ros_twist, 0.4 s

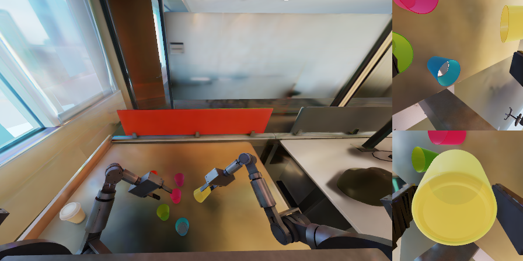R 459 -65 217, -10 63 -77, 28 -72 -63, 59. L 428 174 229, 0 -65 -76, 1 -76 65, 96. Base. Camera 55 0 933, 82 -1 -58, -2 -100 0

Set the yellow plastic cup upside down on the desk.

right_twist: {linear: {x: 0.014, y: -0.068, z: -0.108}, angular: {x: -0.87, y: -0.22, z: 0.23}}
right_gripper: {position: 0.048}
left_twist: {linear: {x: -0.020, y: 0.033, z: -0.085}, angular: {x: 0.91, y: 0.01, z: 0.00}}
left_gripper: {position: 0.096}
cmd_vel: {linear: {x: 0.000, y: 0.000}, angular: {z: 0.000}}
